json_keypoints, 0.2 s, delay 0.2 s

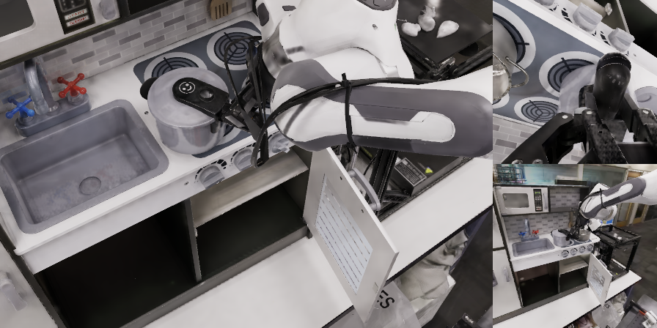R 638 53 615, 46 18 -87, -37 93 -1, 30. Camera 163 470 1344, 43 -40 -81, -68 -73 0
{"arm": {"points": [582.5, 31.0, 719.3, 647.5, 29.5, 615.4, 629.1, 75.7, 615.2]}}

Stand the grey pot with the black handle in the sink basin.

{"arm": {"points": [580.8, 30.6, 732.6, 640.3, 42.8, 628.6, 632.9, 61.6, 628.5]}}
